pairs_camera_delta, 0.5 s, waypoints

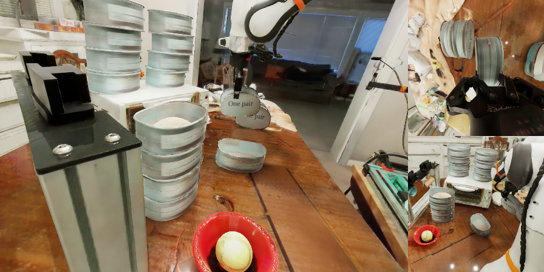R 131 -175 803, 0 78 62, -10 62 -78, 56. Camera 363, 10 -89 -44

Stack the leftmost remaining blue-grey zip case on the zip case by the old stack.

position x=-2 y=+52 z=-169 rotation rx=+29.8 ry=-0.4 rz=-3.1 grip=-39
